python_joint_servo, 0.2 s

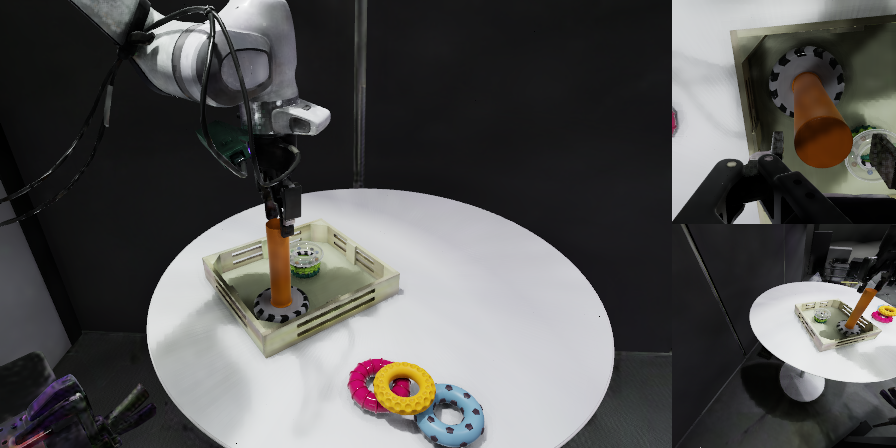R joints -3 12 9 -124 -1 136 23, 559 54 192, 1 1 -100, 26 97 1, 65. Camera 183 -475 548, 61 63 -49, 72 -70 -1
arm.servo_j([-0.060, 0.211, 0.157, -2.168, -0.023, 2.382, 0.393])
arm.gripper.move(0.065)

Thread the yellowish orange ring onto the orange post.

arm.servo_j([-0.083, 0.141, 0.154, -2.161, 0.011, 2.305, 0.355])
arm.gripper.move(0.042)
